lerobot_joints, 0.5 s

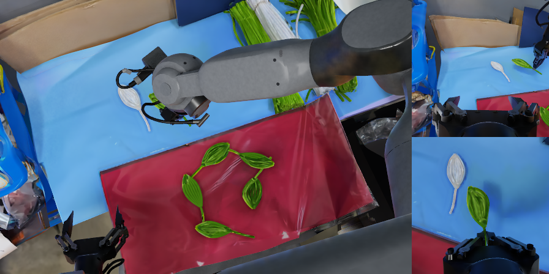R joints 10 73 -85 76 130 -35 44, 458 -25 68, 9 1 -100, 42 -91 3, 3. L joints 114 -72 -26 -123 -13 14 -3, 286 194 162, 79 -15 -59, -15 -99 4, 88. Camera 123 14 1188, 23 -7 -97, -28 -96 0
{"right_j1.pos": 9.6, "right_j2.pos": 72.5, "right_j3.pos": -85.0, "right_j4.pos": 76.1, "right_j5.pos": 130.4, "right_j6.pos": -34.7, "right_j7.pos": 44.1, "right_grip.pos": 4, "left_j1.pos": 113.7, "left_j2.pos": -72.4, "left_j3.pos": -25.9, "left_j4.pos": -122.9, "left_j5.pos": -13.1, "left_j6.pos": 13.7, "left_j7.pos": -3.4, "left_grip.pos": 100}

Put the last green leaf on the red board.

{"right_j1.pos": 18.9, "right_j2.pos": 66.7, "right_j3.pos": -98.6, "right_j4.pos": 90.5, "right_j5.pos": 106.9, "right_j6.pos": -40.3, "right_j7.pos": 21.0, "right_grip.pos": 0, "left_j1.pos": 113.7, "left_j2.pos": -72.4, "left_j3.pos": -25.9, "left_j4.pos": -122.9, "left_j5.pos": -13.1, "left_j6.pos": 13.7, "left_j7.pos": -3.4, "left_grip.pos": 100}
